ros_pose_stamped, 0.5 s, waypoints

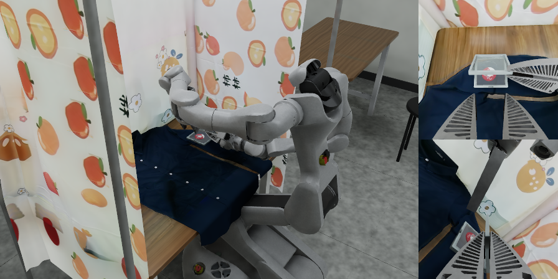R 524 -148 81, 97 -18 -15, 0 -65 76, 9. L 578 -81 102, 1 -36 -93, -100 -2 0, 58. Camera -527 1276 1236, 49 -67 -56, -81 -59 0
right_pose: {position: {x: 0.5239, y: -0.1478, z: 0.0805}, orientation: {x: 0.714, y: 0.259, z: 0.562, w: 0.328}}
right_gripper: {position: 0.0089}
left_pose: {position: {x: 0.5782, y: -0.0807, z: 0.1023}, orientation: {x: 0.702, y: -0.688, z: 0.131, w: 0.128}}
left_gripper: {position: 0.0585}

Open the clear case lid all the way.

right_pose: {position: {x: 0.5216, y: -0.1743, z: 0.1004}, orientation: {x: 0.762, y: 0.153, z: 0.600, w: 0.190}}
right_gripper: {position: 0.0051}
left_pose: {position: {x: 0.5790, y: -0.0885, z: 0.0949}, orientation: {x: 0.699, y: -0.686, z: 0.143, w: 0.140}}
left_gripper: {position: 0.0581}
